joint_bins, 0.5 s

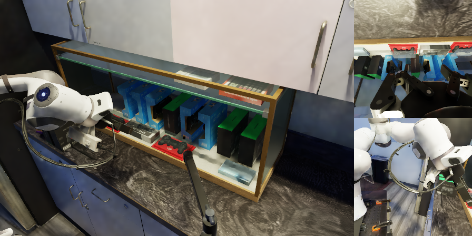R joints 72 66 -102 -143 103 131 -57, 508 -269 243, 59 -33 -74, 53 85 4, 84. Camera -252 -552 793, 83 8 -56, 6 -100 -6

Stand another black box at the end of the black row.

126 132 127 128 133 124 124 244
